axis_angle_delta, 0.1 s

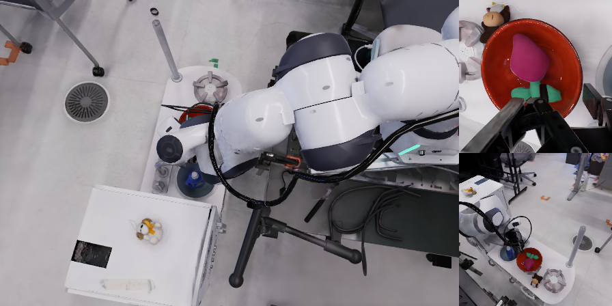R 576 72 120, -2 -38 -92, -17 91 -37, 42. Camera 396 396 1221, 6 -26 -96, -98 -21 0

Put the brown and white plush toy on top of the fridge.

position: 0.4 -3.2 6.6; rotation: 0.61 0.79 -0.04 14.0; gripper: 6.0
